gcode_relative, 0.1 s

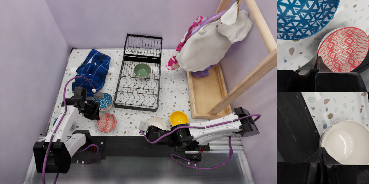R 35 -69 86, 37 54 -76, 91 -37 18, 2. L 143 246 63, 22 -39 -89, -39 -87 28, 3. Camera -178 4 944, 49 0 -87, 0 -100 0

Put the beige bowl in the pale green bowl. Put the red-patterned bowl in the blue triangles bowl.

T1 G91 G1 X0.7 Y0.2 Z20.4 A0.0 B-0.1 C-0.6 S0.0
T2 G91 G1 X8.6 Y2.8 Z18.8 A0.1 B0.0 C1.8 S0.0
